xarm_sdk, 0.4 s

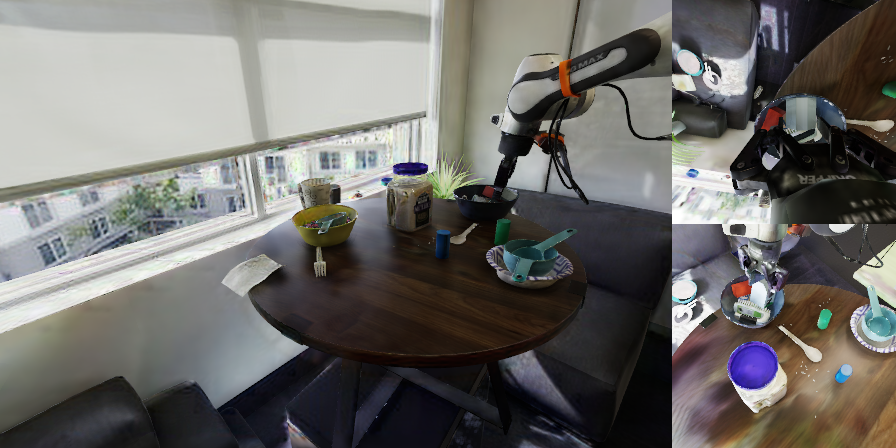R 635 -310 72, 18 -3 -98, -20 98 -6, 63. Camera 295 642 374, 68 -63 -37, -70 -71 -7
arm.set_servo_cartesian([634.8, -309.5, 72.1, -176.3, 9.6, -168.0])
arm.set_gripper_position(611)

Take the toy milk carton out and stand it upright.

arm.set_servo_cartesian([632.9, -309.5, 69.1, -175.5, 10.3, -168.2])
arm.set_gripper_position(613)
